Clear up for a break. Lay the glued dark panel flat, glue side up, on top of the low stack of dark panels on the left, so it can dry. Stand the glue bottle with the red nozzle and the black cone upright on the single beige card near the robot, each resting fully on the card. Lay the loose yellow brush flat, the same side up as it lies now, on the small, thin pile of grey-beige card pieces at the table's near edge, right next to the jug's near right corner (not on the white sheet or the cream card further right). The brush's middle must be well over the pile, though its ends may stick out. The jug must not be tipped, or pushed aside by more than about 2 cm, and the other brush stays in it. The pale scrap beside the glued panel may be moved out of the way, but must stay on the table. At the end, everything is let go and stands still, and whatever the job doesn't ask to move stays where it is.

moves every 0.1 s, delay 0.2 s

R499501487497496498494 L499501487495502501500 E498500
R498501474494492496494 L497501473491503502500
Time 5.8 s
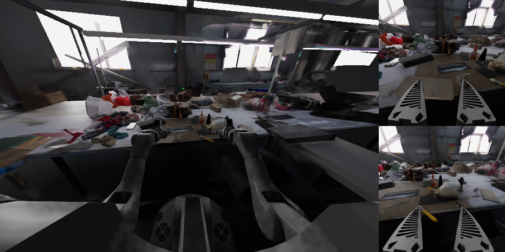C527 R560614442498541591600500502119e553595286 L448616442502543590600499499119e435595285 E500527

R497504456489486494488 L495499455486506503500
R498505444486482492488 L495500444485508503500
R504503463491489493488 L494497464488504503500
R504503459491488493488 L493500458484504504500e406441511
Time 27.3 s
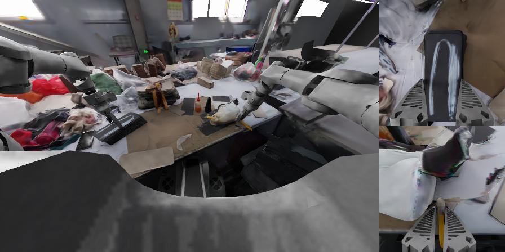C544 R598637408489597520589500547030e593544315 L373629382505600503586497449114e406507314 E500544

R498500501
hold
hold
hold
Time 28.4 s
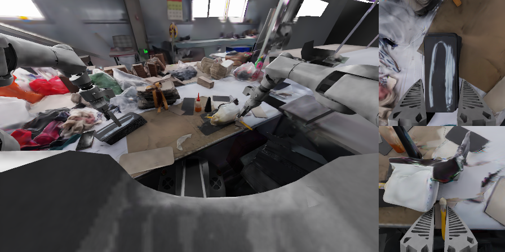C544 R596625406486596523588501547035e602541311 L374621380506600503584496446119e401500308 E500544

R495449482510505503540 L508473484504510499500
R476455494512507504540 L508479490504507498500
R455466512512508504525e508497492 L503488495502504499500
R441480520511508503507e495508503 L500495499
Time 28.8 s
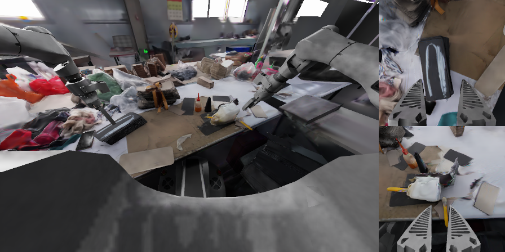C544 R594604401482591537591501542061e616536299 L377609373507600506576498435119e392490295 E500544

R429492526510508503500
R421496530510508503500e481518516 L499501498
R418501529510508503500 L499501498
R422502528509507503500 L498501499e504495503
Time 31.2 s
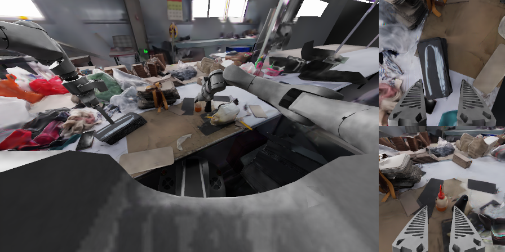C544 R519611433487571569598500519076e584555314 L377607372508599507574498433119e392487292 E500544

R499516514
R497524522
R495529527
R495526525
R494521521
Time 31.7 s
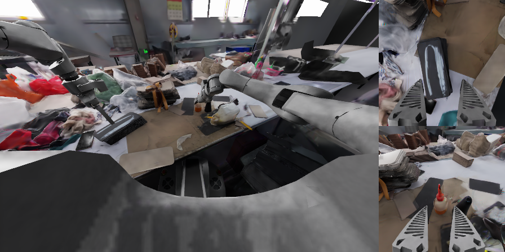C544 R519619439487571569598499519076e579555316 L377607372508599507574498433119e392487292 E500544

R495515516
R496512512
R497506507501501501494
R498501502501501501494
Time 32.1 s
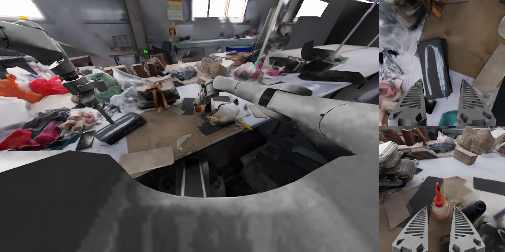C544 R518628447487571569598499519076e569555318 L377607372508599507574498433119e392487292 E500544

R499501499500500500488
R501502499499500500488
R501502499499500500488
R500501499500500500488
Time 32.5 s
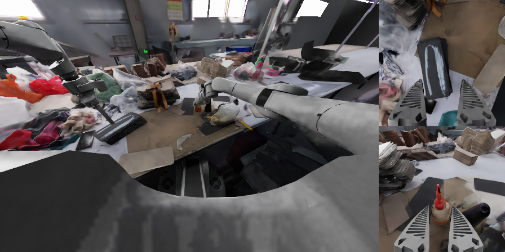C544 R517628448487571570598500518063e567555318 L377607372508599507574498433119e392487292 E500544

R500501499500500500494
R500501499500500500488
R499492498500500500494
R498483497500500500494
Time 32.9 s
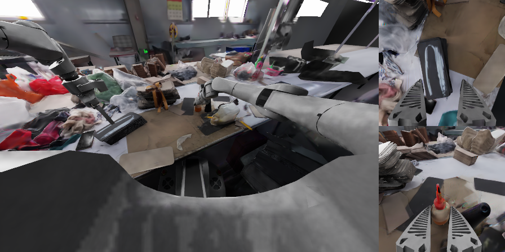C544 R517628448487571570598500519057e567555318 L377607372508599507574498433119e392487292 E500544

R496474497500500500494
R495468497500500500504
R495472498
R497478499
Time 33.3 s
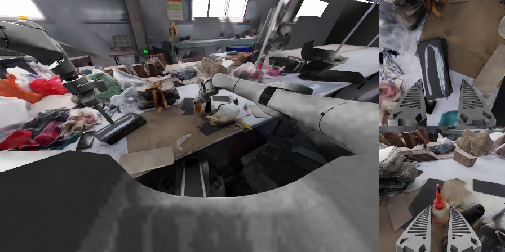C544 R516622447488571569598499518057e569554319 L377607372508599507574498433119e392487292 E500544

R498487500
R499493501e498502500
R499497500e497503499
R499503498
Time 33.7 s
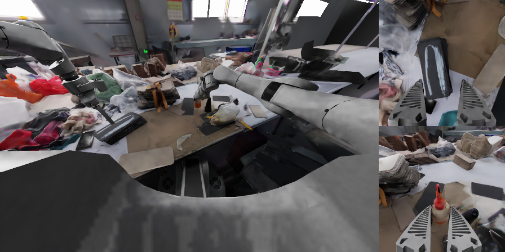C544 R515615446487571570598499518057e570551319 L377607372508599507574498433119e392487292 E500544

R499502499
hold
hold
R488499492500495500500
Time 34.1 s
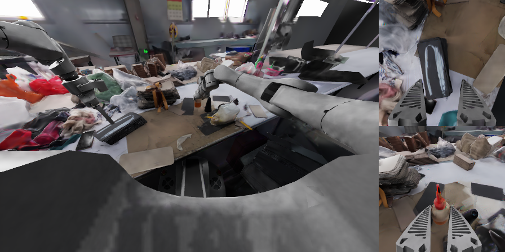C544 R515615446487571569598499518057e570552319 L377607372508599507574498433119e392487292 E500544

R478499485500490500500
R466500473500484500500
R460502465499481500500
R455502457499479500500
R454501453500479499500
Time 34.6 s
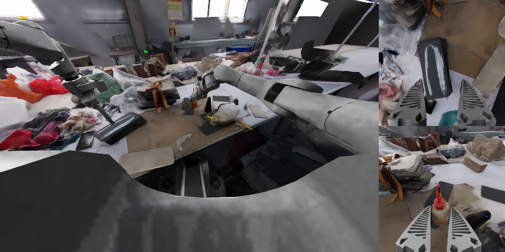C544 R504613439475571567594500534057e574552318 L377607372508599507574498433119e392487292 E500544

R456501449500480499500
R458502447500480500500e509509493
R461503444500482500500e508512492
R462505441499484500500
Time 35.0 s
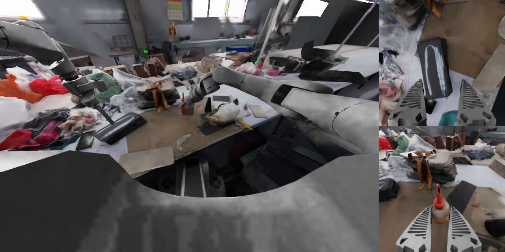C544 R486613419458571557580500560057e579553317 L377607372508599507574498433119e392487292 E500544

R463504440499484500500
R464505440500484499500
R465505440500484499500
R464504439500484500500
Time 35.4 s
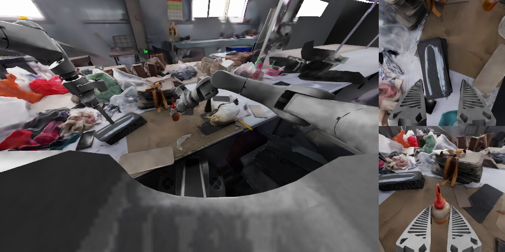C544 R470613396445570545564500577057e582556314 L377607372508599507574498433119e392487292 E500544

R464503440500484500500e492512496
R463504439499484500500e487513496
R462504437499484500500
R462503438500484500500
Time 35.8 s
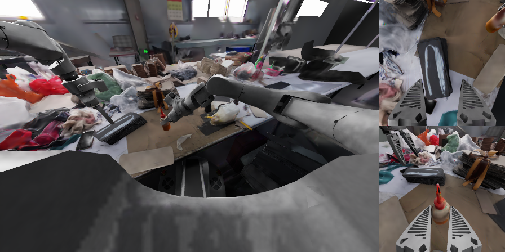C544 R456614373437571533545499589057e581559313 L377607372508599507574498433119e392487292 E500544

R462503438500484500500
R462501439500484500500
R462500440500484500500
R462500440500484500500
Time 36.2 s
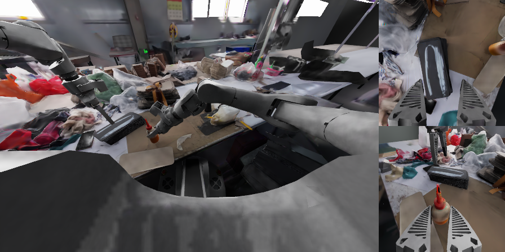C544 R442616348431571518525500597057e575561313 L377607372508599507574498433119e392487292 E500544

R466505447500486500500
R470511453500487500500e475507497
R482519474500493500500e486511493
R493527488
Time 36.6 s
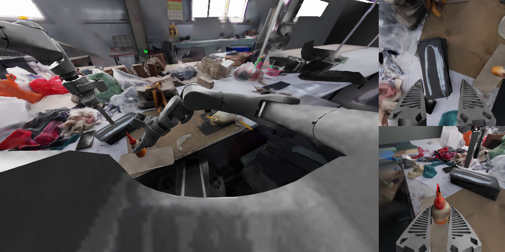C544 R429617326430571503505500600057e566562314 L377607372508599507574498433119e392487292 E500544

R498523497
R498515498
R499507499500500501525
R499503498500500501525
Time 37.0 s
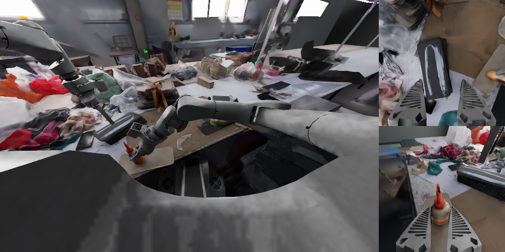C544 R426626322430571501501500600057e563565312 L377607372508599507574498433119e392487292 E500544

R499501498500500500516
R500501498
R500502499
R501502499
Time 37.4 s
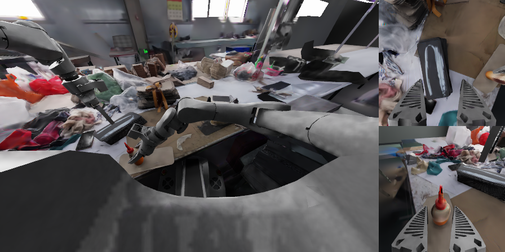C544 R425626322429571501501500600080e564566311 L377607372508599507574498433119e392487292 E500544

R501502499
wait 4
R509491500
R518482499
R530468507
R539461511501502501500
R546467529501509500494
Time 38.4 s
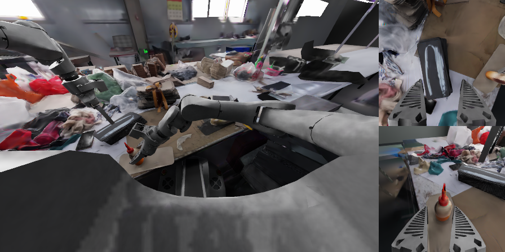C544 R430623320430571499500501600080e568565312 L377607372508599507574498433119e392487292 E500544

R550477542501515500494
R550486550501518500488
R549491551500520499489
R548492553500520499493
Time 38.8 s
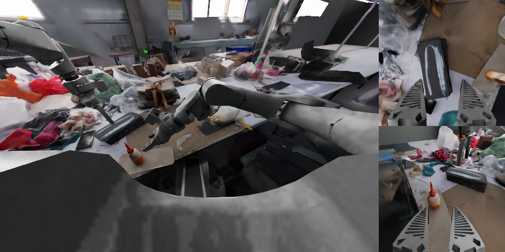C544 R447611331430571510514500599072e582561311 L377607372508599507574498433119e392487292 E500544

R547492553501520500500
R547491553501520500500
R546489553500520501500
R546488555500520501500
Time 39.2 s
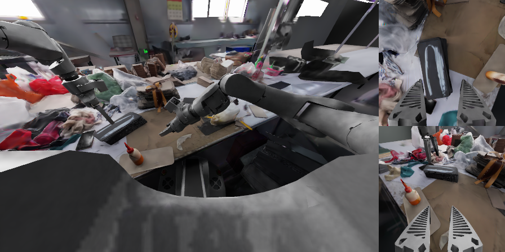C544 R466608351436572528540500592063e592560307 L377607372508599507574498433119e392487292 E500544

R547489555501521501500
R546488555501521501500
R546488554500520501500
R547487555500520500500
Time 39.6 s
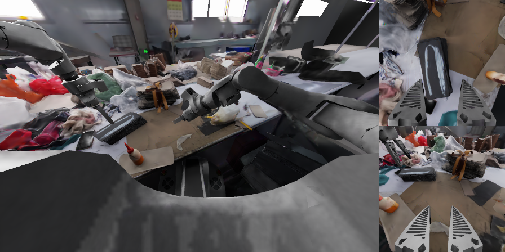C544 R484604372446571545564500577063e599558305 L377607372508599507574498433119e392487292 E500544

R547486556501520500500
R547487556502520501500
R548490555502519501500
R549494554501517501500
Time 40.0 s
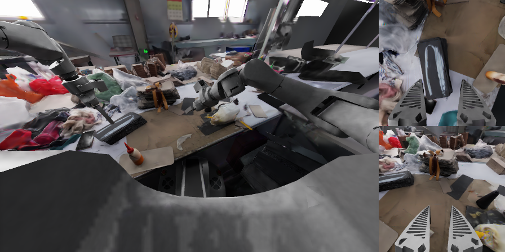C544 R502602392461572557582500557063e601556305 L377607372508599507574498433119e392487292 E500544

R549496553501516501500
R549498553502516501500
R548501551502515501500
R543503545501512501500
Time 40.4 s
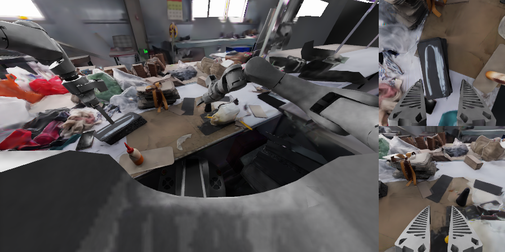C544 R522603412475572565593500537063e600554306 L377607372508599507574498433119e392487292 E500544

R538504539501509501500
R528503529501507500500
R520502522501505500500
R509498513
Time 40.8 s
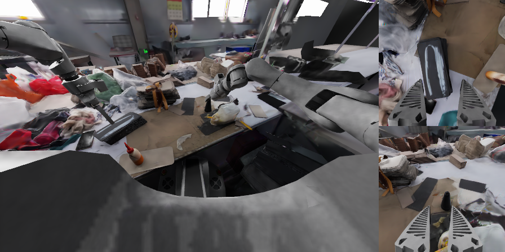C544 R538606428485572568598500522063e598553308 L377607372508599507574498433119e392487292 E500544

R503496507
R500495504
R500496503
R500496503
